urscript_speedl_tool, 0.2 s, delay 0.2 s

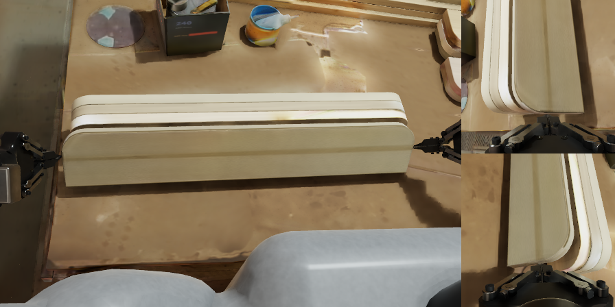R 447 676 405, -51 80 31, -10 -41 91, 0. L -180 673 336, 33 77 55, 7 56 -82, 0. Camera 741, 13 87 47, 99 -15 0

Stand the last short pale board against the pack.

speedl(in_tool([-0.005, 0.024, -0.001, -0.43, 0.02, -0.23]), a=5) # right
rq_move(255) # right
speedl(in_tool([0.001, -0.026, 0.008, 0.45, -0.03, 0.20]), a=5) # left
rq_move(255) # left
